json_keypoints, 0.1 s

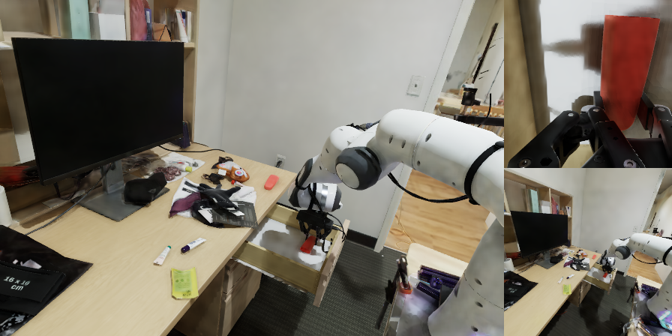R 465 -470 -196, 0 -5 -100, 99 10 0, 37. Camera 183 597 597, 45 -79 -42, -83 -54 12
{"arm": {"points": [464.0, -464.5, -76.1, 436.4, -473.4, -195.9, 492.7, -467.5, -195.9]}}

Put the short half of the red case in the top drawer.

{"arm": {"points": [468.1, -470.3, -72.1, 459.2, -477.5, -192.0, 479.1, -475.3, -191.9]}}
